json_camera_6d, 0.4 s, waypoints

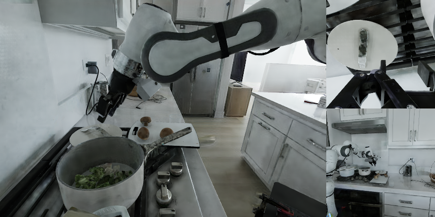R -185 25 516, -49 77 40, -23 33 -91, 50. Camera 408, 5 -93 -35
{"arm": {"position": [-0.185, 0.025, 0.516], "rotation": [0.841, 0.541, -0.013, -0.229, 0.334, -0.914], "gripper": 0.050}}

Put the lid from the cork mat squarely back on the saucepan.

{"arm": {"position": [-0.262, 0.049, 0.633], "rotation": [0.823, 0.561, -0.089, -0.316, 0.323, -0.892], "gripper": 0.050}}
